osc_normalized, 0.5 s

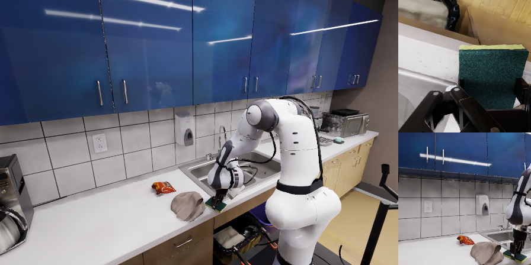R 476 -42 10, 18 7 -98, -30 95 1, 60. Camera -242 581 758, 79 -54 -30, -57 -82 0

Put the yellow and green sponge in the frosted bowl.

[0.002, -0.100, 0.140, 0.000, 0.000, 0.000, 0.48]
